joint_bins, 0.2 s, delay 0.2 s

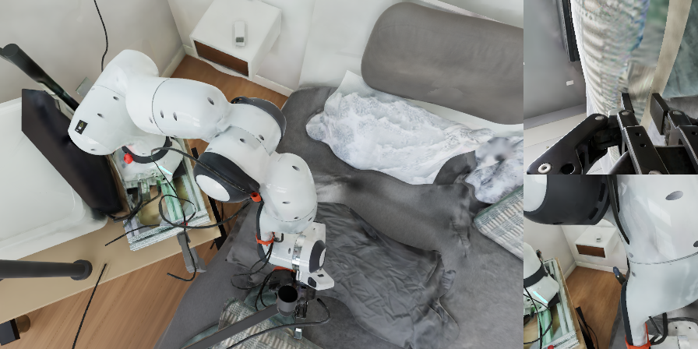R joints -44 63 -15 -96 -98 131 78, 205 -660 196, -45 -82 -36, 27 26 -93, 24. Camera 167 -456 1215, 11 28 -95, 93 -37 0

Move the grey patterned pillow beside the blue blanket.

128 138 129 137 132 124 126 0
